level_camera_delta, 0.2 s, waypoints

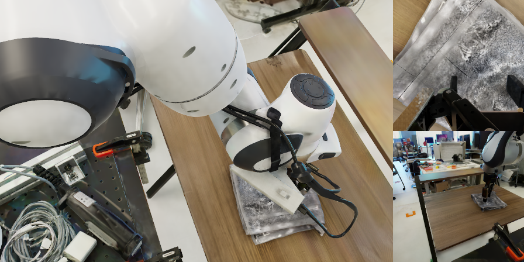R 167 831 369, -1 100 0, -78 0 62, 65. Camera 862, 0 85 52, 100 0 0

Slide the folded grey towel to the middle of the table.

R524502570500503499501
